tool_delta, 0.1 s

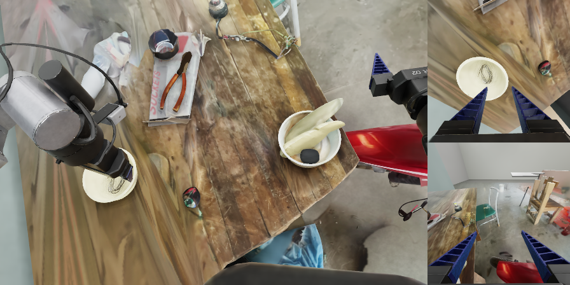R 261 522 377, -4 27 96, 100 -1 4, 103. L -330 624 213, 0 100 0, 94 0 -35, 57. Camera 714, -17 90 39, 98 18 0

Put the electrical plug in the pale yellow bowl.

L504534504500500493501
